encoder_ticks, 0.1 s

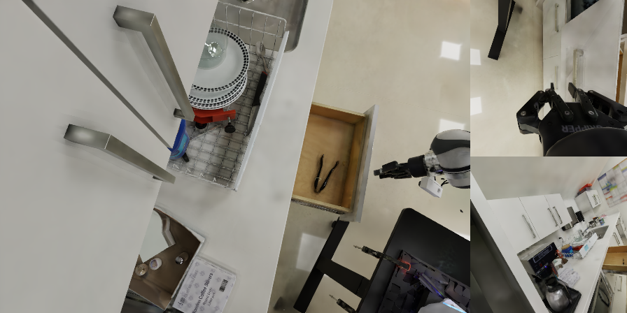R joints -86 56 16 -113 42 145 -47, 264 -401 -123, 49 39 -78, 77 21 60, 41. Camera 688 9 938, 10 -18 -98, -87 -50 0
1067,2682,2228,758,2525,3694,1518,41

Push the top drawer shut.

1079,2752,2245,821,2530,3708,1524,42
